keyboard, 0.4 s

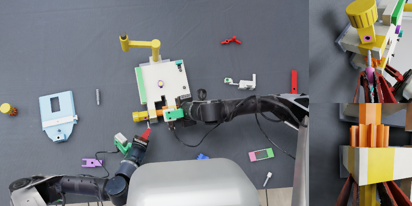R 89 964 236, -36 90 26, -18 -34 92, 18. L -21 936 147, 35 49 80, 17 -87 45, 10. Camera 1035, 0 97 26, 100 0 0

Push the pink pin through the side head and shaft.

R> x3 L> a3 f4 w8 l1 x10
